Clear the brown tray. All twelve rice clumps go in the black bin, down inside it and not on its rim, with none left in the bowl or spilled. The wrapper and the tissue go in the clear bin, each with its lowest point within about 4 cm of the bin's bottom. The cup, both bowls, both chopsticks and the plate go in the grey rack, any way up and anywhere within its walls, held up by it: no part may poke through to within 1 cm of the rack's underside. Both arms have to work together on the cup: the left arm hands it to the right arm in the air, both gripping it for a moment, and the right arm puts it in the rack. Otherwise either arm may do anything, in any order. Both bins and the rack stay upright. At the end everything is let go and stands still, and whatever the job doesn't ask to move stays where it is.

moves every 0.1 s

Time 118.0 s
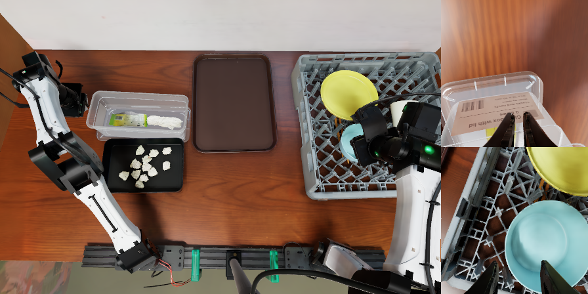C570 R589670314497587549593484534029 L385700357503597524507476597008

L482483501500500500506
L472475504505500503530
L465478505509500506527
L467482500509501505534
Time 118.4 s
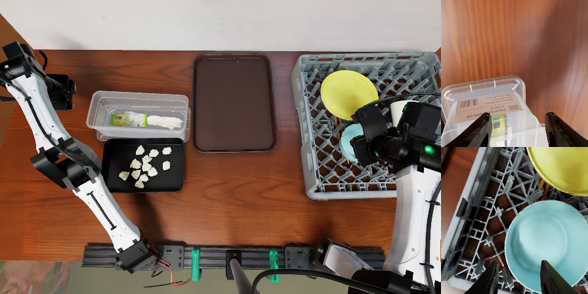C570 R589670314497587549593484534029 L378689359498595531506469595044

L472483499508502505521
L483492500505502503510
L490496502504503502500
L495498501502502500500
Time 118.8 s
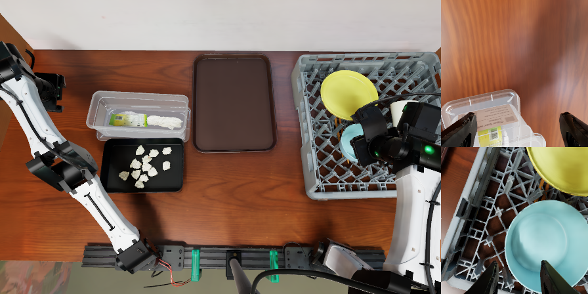C570 R589670314497587549593484534029 L373686359495594535508465594059

L497499499
L497499500
L496506501
L498511499
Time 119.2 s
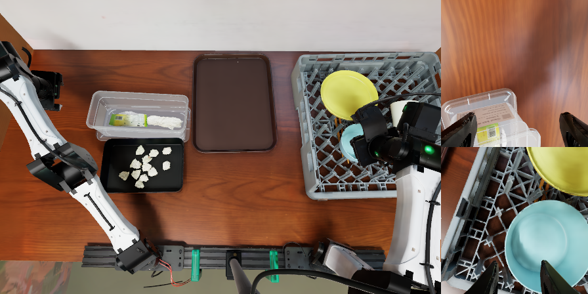C570 R589670314497587549593484534029 L373684359494593537509464593059

L499510499
L500504499
L501503500
L500502500
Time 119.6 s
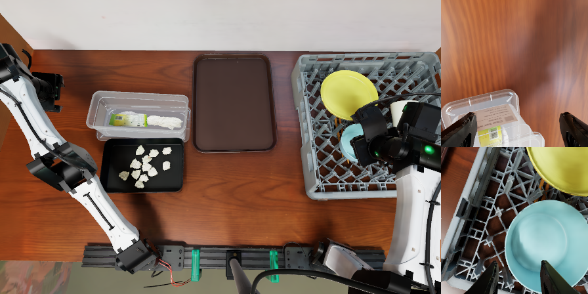C570 R589670314497587549593484534029 L373685359496593536509464593059

hold
hold
L499497501
L499496500
